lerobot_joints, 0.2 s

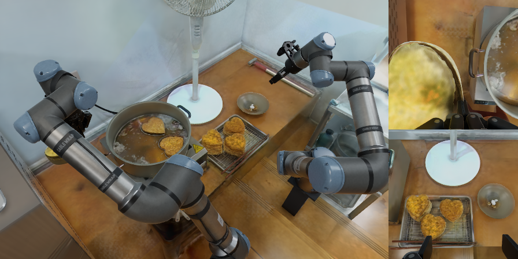R joints 45 -127 110 -95 -71 -42, 373 -429 548, 49 -2 -87, 0 -100 3, 87. L joints -75 -122 -27 -121 90 12, 674 409 577, 0 0 -100, 4 -100 0, 2. Camera -78 540 1390, 45 -44 -78, -69 -72 0
{"right_j1.pos": 44.7, "right_j2.pos": -127.1, "right_j3.pos": 109.6, "right_j4.pos": -94.7, "right_j5.pos": -70.7, "right_j6.pos": -42.2, "right_grip.pos": 100, "left_j1.pos": -75.2, "left_j2.pos": -122.1, "left_j3.pos": -27.1, "left_j4.pos": -121.0, "left_j5.pos": 90.0, "left_j6.pos": 12.1, "left_grip.pos": 3}

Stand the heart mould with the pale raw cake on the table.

{"right_j1.pos": 44.7, "right_j2.pos": -127.1, "right_j3.pos": 109.6, "right_j4.pos": -94.7, "right_j5.pos": -70.7, "right_j6.pos": -42.2, "right_grip.pos": 100, "left_j1.pos": -74.7, "left_j2.pos": -124.6, "left_j3.pos": -38.9, "left_j4.pos": -106.8, "left_j5.pos": 90.0, "left_j6.pos": 12.7, "left_grip.pos": 0}
